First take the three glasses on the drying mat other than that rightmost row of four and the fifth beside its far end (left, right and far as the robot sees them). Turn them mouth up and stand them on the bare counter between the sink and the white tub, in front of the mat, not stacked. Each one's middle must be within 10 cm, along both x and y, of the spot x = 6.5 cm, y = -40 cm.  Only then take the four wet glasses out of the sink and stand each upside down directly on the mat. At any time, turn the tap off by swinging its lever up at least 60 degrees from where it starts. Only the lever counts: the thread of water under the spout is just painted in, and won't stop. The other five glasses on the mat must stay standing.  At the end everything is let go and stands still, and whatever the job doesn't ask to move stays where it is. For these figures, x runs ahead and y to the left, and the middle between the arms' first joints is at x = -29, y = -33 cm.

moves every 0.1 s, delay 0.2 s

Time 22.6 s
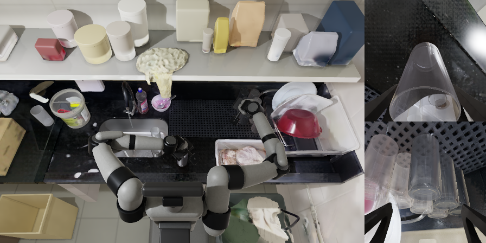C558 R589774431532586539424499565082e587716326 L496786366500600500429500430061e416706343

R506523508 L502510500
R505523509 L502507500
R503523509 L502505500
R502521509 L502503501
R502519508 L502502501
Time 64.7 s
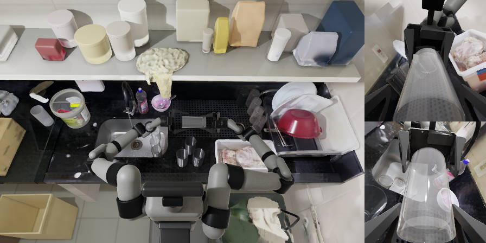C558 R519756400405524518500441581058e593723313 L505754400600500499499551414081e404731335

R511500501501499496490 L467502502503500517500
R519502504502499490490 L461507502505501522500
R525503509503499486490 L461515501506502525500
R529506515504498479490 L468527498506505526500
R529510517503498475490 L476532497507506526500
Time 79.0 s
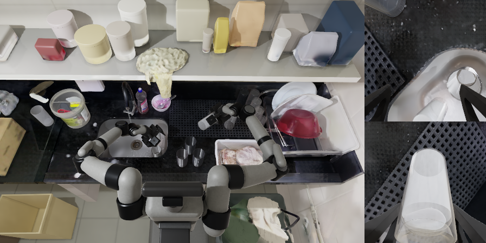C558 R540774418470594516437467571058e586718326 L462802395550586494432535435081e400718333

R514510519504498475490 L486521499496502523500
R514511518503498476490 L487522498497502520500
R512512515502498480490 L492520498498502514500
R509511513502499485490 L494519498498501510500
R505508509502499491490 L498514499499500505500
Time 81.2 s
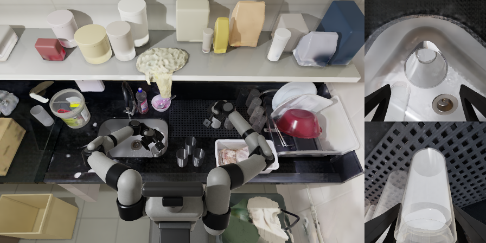C558 R550785428519596522425499566058e578721335 L455817394511599487422500437081e407720338

R500512499 L504520494
R501513498 L504522495
R501511498 L503522496
R500509498 L504520496
R500506498 L504514498
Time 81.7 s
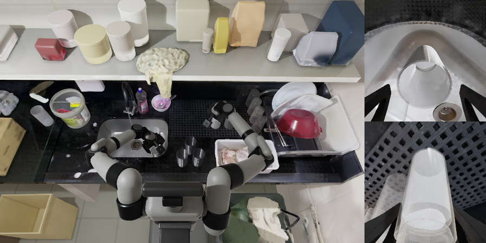C558 R550788428518596523425499566058e577722336 L456827392510599487421500438081e409725339

R499505498 L503509499
R500505498 L502504500
R500505498 L502500501
R500505498 L501498502
R500503499 L501498502
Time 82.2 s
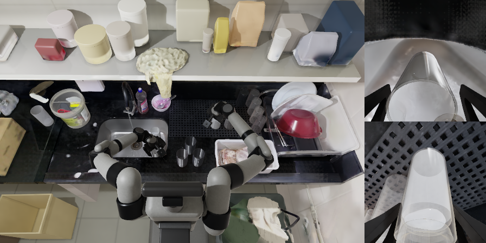C558 R550788428518596523425499566058e577722336 L456831390510599486421500438081e410728339

L501498502
L501498502
L501498501
hold
hold
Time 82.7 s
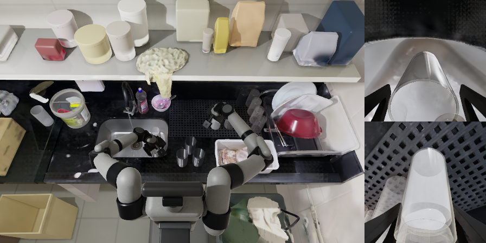C558 R549789427519596522425499566058e577722336 L457831391511599486421500438081e410728339

R500501499499500500526 L500500500500501500460
R500501499499500500526 L500500500500501500460
R500500499500500500524 L500500501500500500460
R501500499500500500505 L499500500500500500460
L499500501500500500460
L500500500500500500460
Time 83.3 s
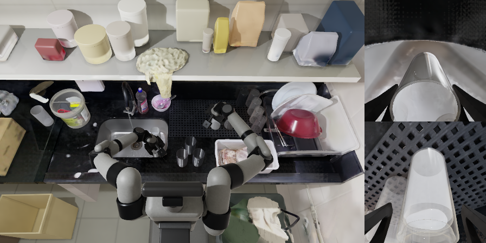C558 R549789428519596522425499566082e577722336 L457831391511598486421500439062e410728339

hold
R499494498 L499494501500500497490
R498487497 L498488501500500495490
R495476493500500502500 L495474504501500490490
R492467491500501504500 L492461507502499486490
R493466488499502510500 L491447511503499481490
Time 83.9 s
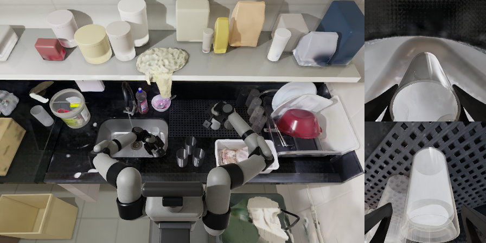C558 R548785426517596522425499566082e579720334 L456828390517597485420504440062e408726338

R495467487498502516500 L488441511503499479490
R497475485498503521500 L488440509503499478490
R495481483498503525500 L489441509503499478490
R493485482497502527500 L500448513502499477490
R495490480496502528500 L508455517502498477490
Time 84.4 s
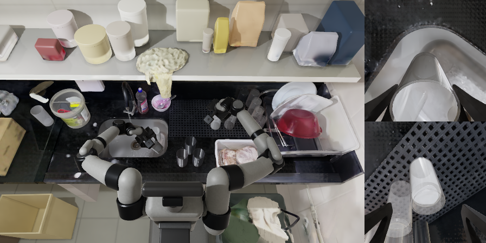C558 R544769420488597520431478569082e585714328 L453801394550586488427535441062e401719334

R495489482497503528500 L527466521502499475490
R496487483497504527500 L544475521502501474490
R496487482497503527500 L557477517501501472490
R496487482497503528500 L560474512500502471490
R498488484496504528500 L558467504499502471490
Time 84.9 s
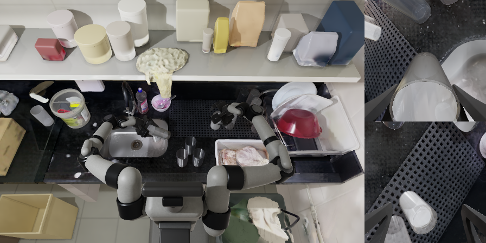C558 R539762411444581516451452573082e591712319 L465784404581559492449563442062e404724336

R498488484496504528500 L556460499498502471490
R497487484497504528500 L554455492498503471490
R497487483496504527500 L555452490498503470490
R497491484496503524500 L548456489498503473490e513523501
R497492486497502522500 L541462491498502476490e514523500
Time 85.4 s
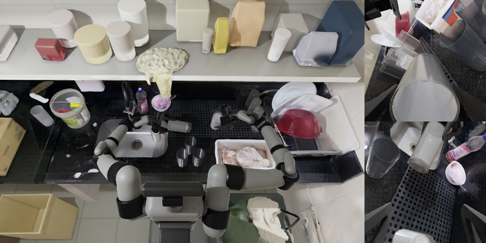C558 R536753402411542516485439578082e593713313 L493765403599511487483578440062e413736341

R498493491498502516500 L528472495498501483490
R499497494498502510500 L519480496498501488490
R500498497499501505500 L509485500499500493490
R500499498 L504490500500500496490
L501493501
